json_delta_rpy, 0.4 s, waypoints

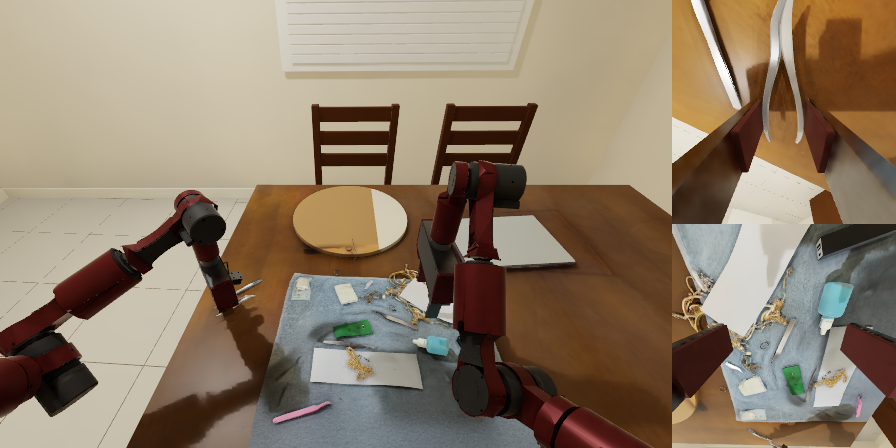R 546 -197 112, 1 1 -100, -100 3 -1, 92. L 579 267 42, -1 0 -100, -85 -53 1, 32. Base. Camera 91 0 662, 79 0 -61, -1 -100 -1

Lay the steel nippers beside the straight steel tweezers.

{"right": {"position": {"x": 0.1, "y": -0.1, "z": -0.1}}, "left": {"position": {"x": 1.9, "y": -2.1, "z": -19.1}, "rotation": {"roll": -0.6, "pitch": 0.0, "yaw": -0.2}, "grip": 0.00}}
